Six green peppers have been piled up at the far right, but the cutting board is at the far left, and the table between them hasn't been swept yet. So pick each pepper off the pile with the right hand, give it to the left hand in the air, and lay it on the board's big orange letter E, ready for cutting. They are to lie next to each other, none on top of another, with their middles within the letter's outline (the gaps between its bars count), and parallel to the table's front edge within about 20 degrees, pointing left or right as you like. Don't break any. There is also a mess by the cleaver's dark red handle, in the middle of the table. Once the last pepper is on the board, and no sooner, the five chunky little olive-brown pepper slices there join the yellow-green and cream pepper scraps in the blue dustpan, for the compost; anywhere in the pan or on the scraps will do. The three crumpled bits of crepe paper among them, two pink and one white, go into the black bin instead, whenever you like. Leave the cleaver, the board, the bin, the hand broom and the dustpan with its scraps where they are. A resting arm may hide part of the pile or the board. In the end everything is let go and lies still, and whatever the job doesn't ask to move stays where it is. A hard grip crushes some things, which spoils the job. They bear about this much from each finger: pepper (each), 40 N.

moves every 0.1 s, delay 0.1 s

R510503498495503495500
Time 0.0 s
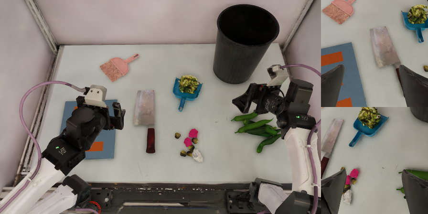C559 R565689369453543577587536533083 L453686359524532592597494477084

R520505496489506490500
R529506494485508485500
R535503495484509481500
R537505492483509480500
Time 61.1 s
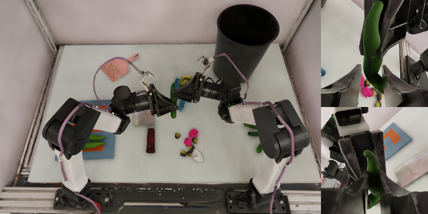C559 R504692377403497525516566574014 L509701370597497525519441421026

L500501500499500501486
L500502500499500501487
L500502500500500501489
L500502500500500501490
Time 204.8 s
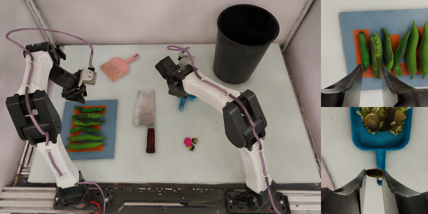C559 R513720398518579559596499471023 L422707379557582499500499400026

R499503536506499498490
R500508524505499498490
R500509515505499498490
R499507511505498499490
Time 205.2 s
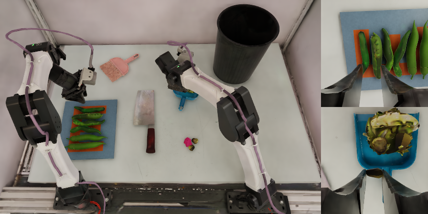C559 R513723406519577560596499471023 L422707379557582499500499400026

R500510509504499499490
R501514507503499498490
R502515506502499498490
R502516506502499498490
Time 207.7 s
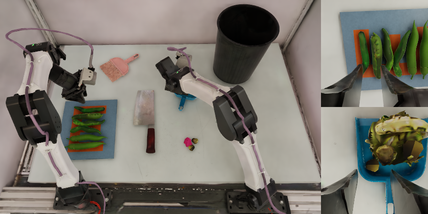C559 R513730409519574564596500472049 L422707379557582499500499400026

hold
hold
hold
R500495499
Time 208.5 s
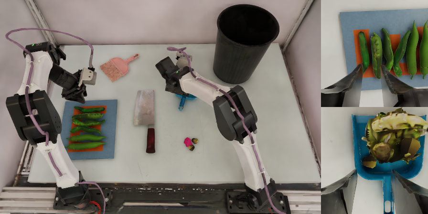C559 R513729408520575563596497472050 L422707379557582499500498400026

R500473480498490500500
R501476468496482499500
R500474462495476499500
R496474463495472500500
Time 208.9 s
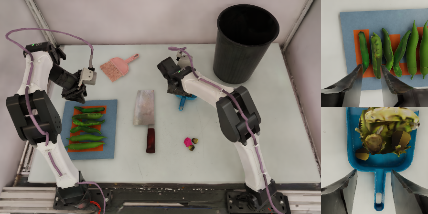C559 R517727400519579559598491481050 L422707379557582499500498400026

R490477466496469502500
R487482466495468502500
R487486464494467502500
R486486464494466502500
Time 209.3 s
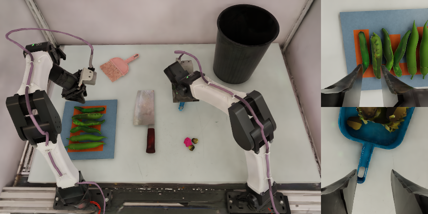C559 R519725391509583555599487503050 L422707379557582499500498400026

R487486463495466503500
R487487463495466503500
R487488462495466503500
R487489463494466503500
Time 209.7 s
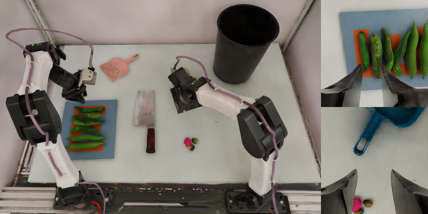C559 R520725380497588547594486532050 L422707379557582499500498400026

R488491461494466502500
R490493460493466502500
R493495456492466501500
R494497455491466500500
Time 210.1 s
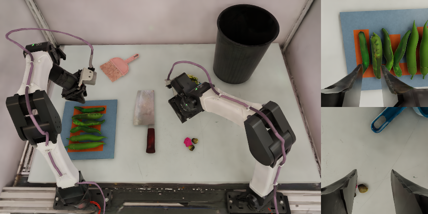C559 R519726371486591539581488557050 L422707379557582499500499400026

R495498455491467500500
R494497465493475501500
R495499467493476502500
R495499470494478502500
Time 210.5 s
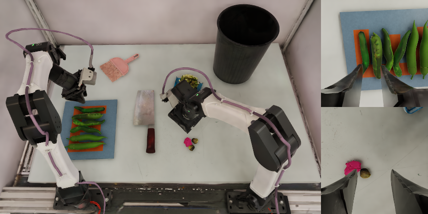C559 R520727361482595527564490576050 L422707379557582499500499400026

R496501470494479502500
R494498474495483503500
R493499479496485504500
R494499482496486504500
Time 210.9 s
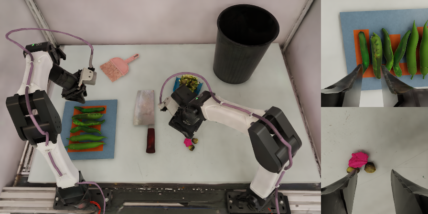C559 R521729356481596519551494586050 L422707379557582499500499400026

R494500483496487504500
R493501484496487504500
R493502483496487503500
R494504483495487503500
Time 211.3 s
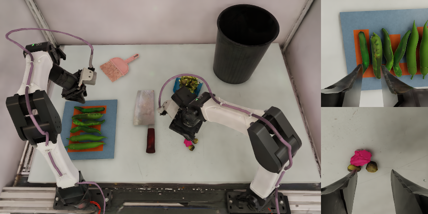C559 R521731354480597516544495590050 L422707379557582499500499400026

R494504483495488503500
R494503484495491503500
R495503486496493503500
R495502486496495503500
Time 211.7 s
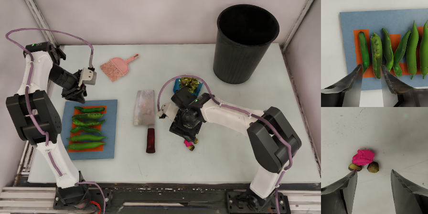C559 R521731353479597513538496593050 L422707379557582499500499400026

R495502487496496503500
R494501487496496503500
R493500488496496503500
R494500489497497503500
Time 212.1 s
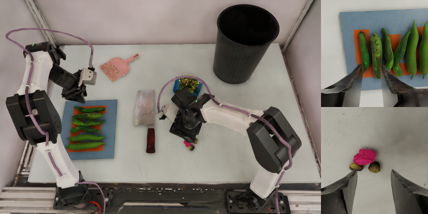C559 R520732352478597512536497593050 L422707379557582499500499400026

R496499493498498502500
R499499496
R499497500
R500497501
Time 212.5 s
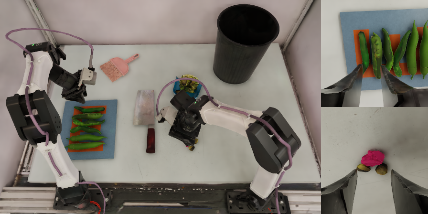C559 R519733350477597508534500594050 L422707379557582499500499400026

R500497502
R500497502
R500497501
R500498501
hold
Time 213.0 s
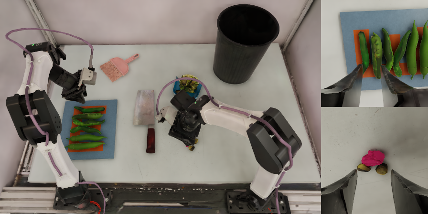C559 R519732350476597509534500594050 L422707379557582499500499400026

hold
hold
hold
R499507500500500500511
R498513500500500500511
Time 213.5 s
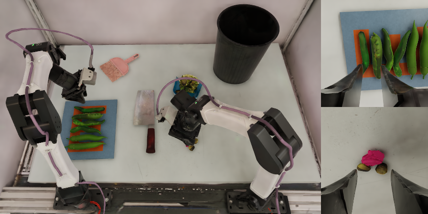C559 R519732350476597509534500594051 L422707379557582499500499400026

R498515500500500500508
R496516502
R495516504
R495517504
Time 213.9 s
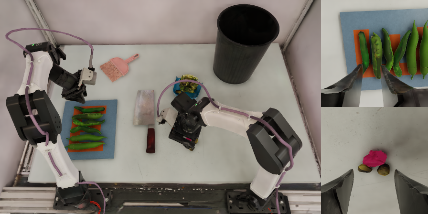C559 R520734349476597508533500594060 L422707379557582499500499400026

R496519503
R496520502
R496520502
R496517503
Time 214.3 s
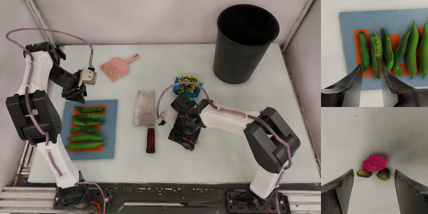C559 R519736349475597509533500594060 L422707379557582499500499400026

R497514503
R497511503
R498510503
R498510502
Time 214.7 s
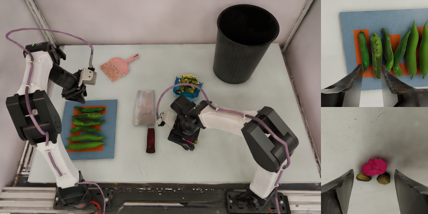C559 R519738349475596509533500594060 L422707379557582499500499400026

R498510502
R499509501
R499505501
hold
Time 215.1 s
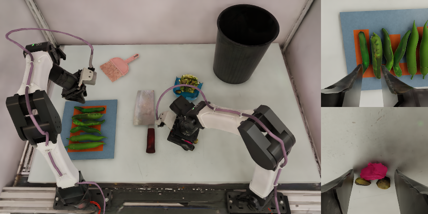C559 R518740349476597508533500594060 L422707379557582499500499400026

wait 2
R499500501501501500493
R499500501500501500493
R500500500500500500486
R501500499500500499486
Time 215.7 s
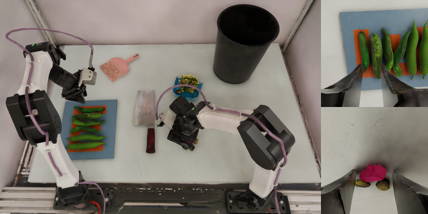C559 R518740350475596509534500594053 L422707379557582499500499400026

R502500499500500499486
R501500498499500499486
R502500498499500499486
R502500498499500499486
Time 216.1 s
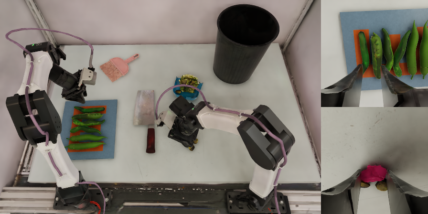C559 R518740350475596510534499594035 L422707379557582499500499400026

R502500498499500499486
R501500498499500499486
R501500498499500499493
R501500498499500499493
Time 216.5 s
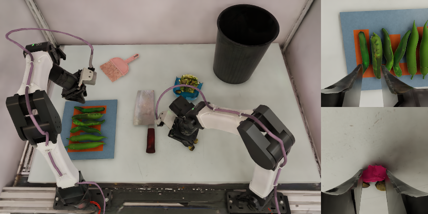C559 R518740350476596510534499594032 L422707379557582499500499400026

R501500498499500499493
R501500498
R501500498
hold
R502483501501502501490
R505466504502504502490
R511446511506510505490
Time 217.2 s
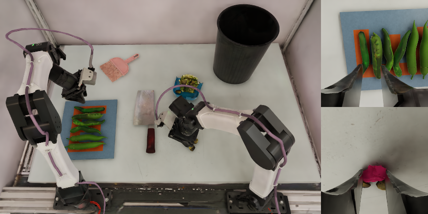C559 R519740349477597508534500594031 L422707379557582499500499400026

R514426522513516510490
R520416532518521513490
R517436529515517510490
R521443529513518508490
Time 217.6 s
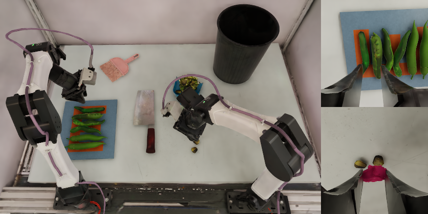C559 R524720353472594520548496588031 L422707379557582499500499400026

R525447528512518507490
R532438533514522509490
R537426539519524511490
R526439532517518509490
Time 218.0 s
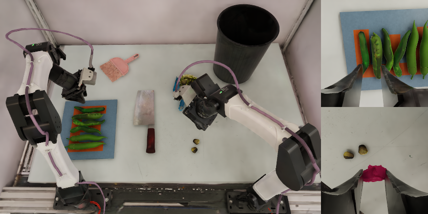C559 R532708360472591532563493577031 L422707379557582499500499400026

R527443530516517509490
R530446531515518508490
R537438537517521509490
R542428544520523511490
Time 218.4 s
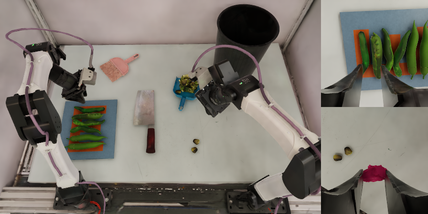C559 R539697366473586543574490566031 L422707379557582499500499400026

R529441533518517509490
R529444533517517508490
R530446535517517508490
R536438545519521509490
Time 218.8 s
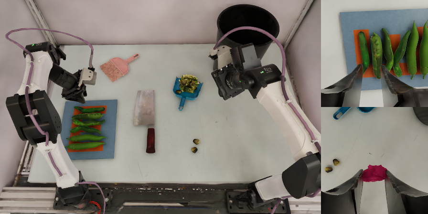C559 R548684375477579557586489550031 L422707379557582499500499400026

R541437556521524510490
R540443559520524510490
R534453557518521509490
R530457556518519508490
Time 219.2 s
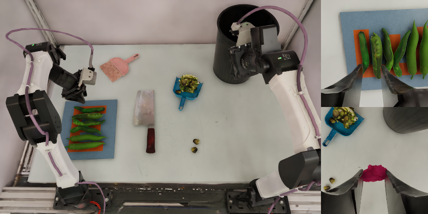C559 R559670388484570569595492530031 L422707379557582499500499400026

R527457554519518507490
R521462542518514505490
R521463544518514505490
R522464547519515505490
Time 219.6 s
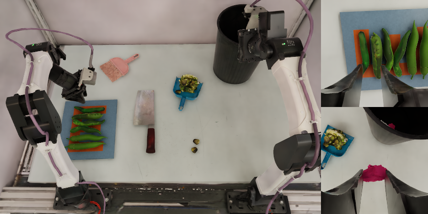C559 R564666400492565575599496514031 L422707379557582499500499400026

R525462556520516505490
R522466546519514504490
R523469546516510502490
R522471547515507501490
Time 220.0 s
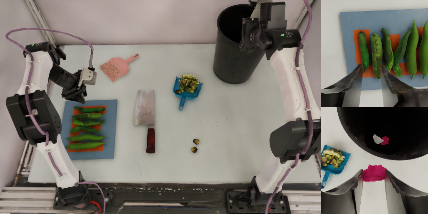C559 R568665411497561579600500504031 L422707379557582499500499400026

R525470555514505500490
R522476542512504500490
R520487538510502499490
R518494534508501499490
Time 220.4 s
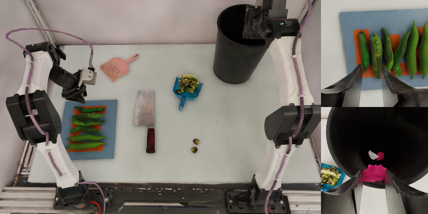C559 R572664425501557582600500499031 L422707379557582499500499400026

R517494539509501499490
R516492535509501499490
R514496526509500499490
R512494519510500499490
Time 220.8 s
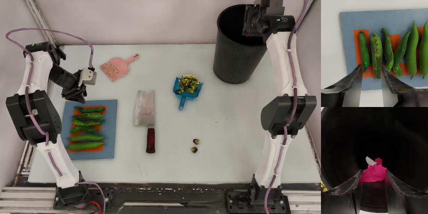C559 R574670433501559581600501498031 L422707379557582499500499400026

R511491517511500499490
R511491517512500498490
R512485517513500498490
R512482517513500498490
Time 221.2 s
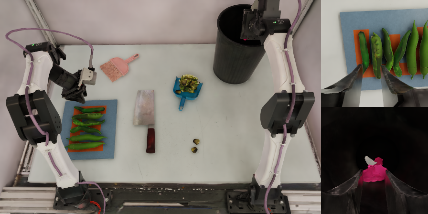C559 R575677435501561580600501498031 L422707379557582499500499400026

R512477516514500498490
R512477516514500498490
R511481515512500498490
R511481514512500498490
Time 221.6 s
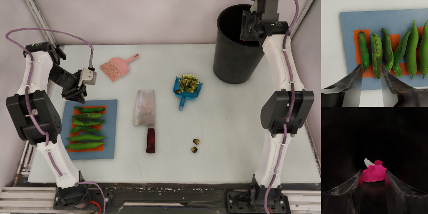C559 R575679436501559580600501498031 L422707379557582499500499400026

R511478514512500498490
R511478513512500498490
R511477511511500498490
R511477511511500498490
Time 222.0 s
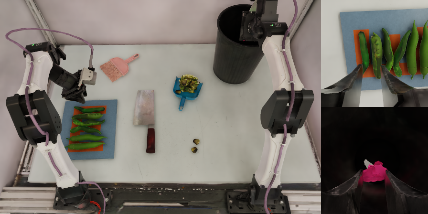C559 R575679437501558581600501498031 L422707379557582499500499400026

R511478510511500498490
R511478510511500498490
R510478509510500499490
R506476507509500499490
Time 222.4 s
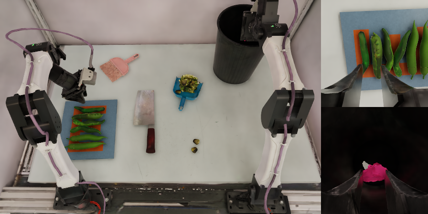C559 R577680438502557582600500498031 L422707379557582499500499400026

R502476506508499499490
R498479503507499500490
R498482501505499500490
R498484500504500500490
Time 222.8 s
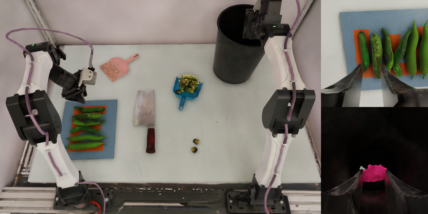C559 R578677440502553585600499498031 L422707379557582499500499400026

R499491499
R500498500
hold
R501502500
